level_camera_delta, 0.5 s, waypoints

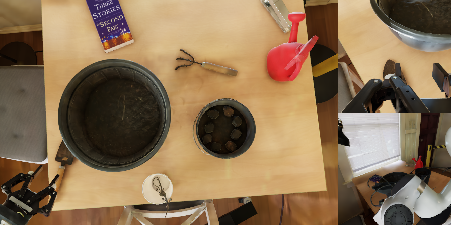R -361 775 -103, 33 65 69, 87 6 -48, 49. Camera 947, -4 100 8, 100 4 0

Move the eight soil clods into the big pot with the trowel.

R473569500501489491499
